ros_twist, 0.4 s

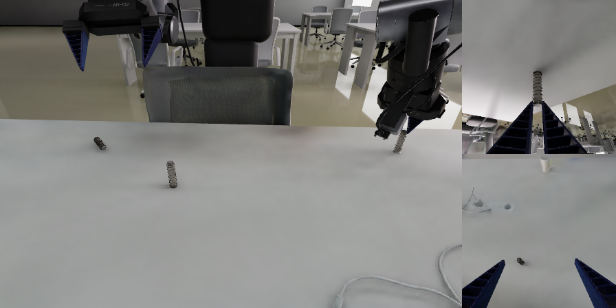R 436 -218 237, 79 13 -60, 13 -99 -4, 103. L 334 396 64, -31 34 -89, -74 -67 0, 15. Camera 902 -6 330, -86 -1 -51, -2 100 0

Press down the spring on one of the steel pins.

right_twist: {linear: {x: 0.010, y: 0.041, z: -0.077}, angular: {x: -0.03, y: 0.06, z: 0.21}}
right_gripper: {position: 0.081}
left_twist: {linear: {x: 0.000, y: 0.000, z: 0.000}, angular: {x: 0.00, y: -0.02, z: 0.00}}
left_gripper: {position: 0.026}
